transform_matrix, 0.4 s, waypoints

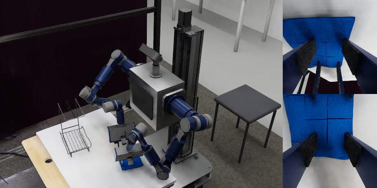R 307 52 35, 5 20 -98, 96 -28 -1, 45. L 331 128 38, -11 -39 -91, 96 -28 0, 46. Base. Head 0 48. Camera 983 1292 1402, -45 -69 -56, -84 54 0
right matrix: 0.275 0.960 0.051 0.307 0.939 -0.280 0.199 0.052 0.205 -0.007 -0.979 0.035; gripper: 0.045
left matrix: 0.253 0.961 -0.109 0.331 0.877 -0.275 -0.394 0.128 -0.409 0.004 -0.913 0.038; gripper: 0.046
base: 0.000 0.000 0.000
head: 0.000 0.837

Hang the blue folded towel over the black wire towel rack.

right matrix: 0.276 0.960 0.052 0.307 0.939 -0.280 0.200 0.052 0.207 -0.006 -0.978 0.026; gripper: 0.046
left matrix: 0.253 0.961 -0.108 0.331 0.877 -0.275 -0.395 0.128 -0.409 0.005 -0.912 0.029
head: 0.000 0.835
